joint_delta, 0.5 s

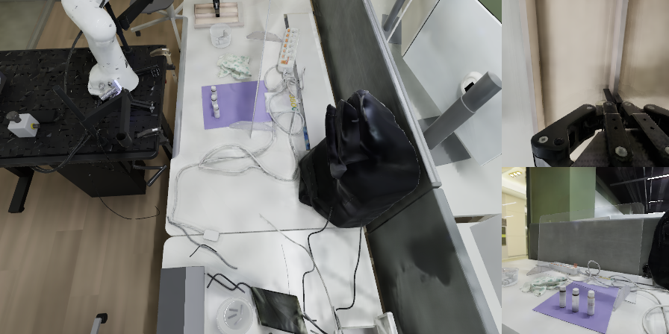R joints 38 52 14 -89 -19 140 59, 435 537 20, 0 0 -100, -4 100 0, 5. Camera 522 -1002 1092, 3 46 -89, 100 -6 1

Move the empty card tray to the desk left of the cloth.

R499496500492500504501535
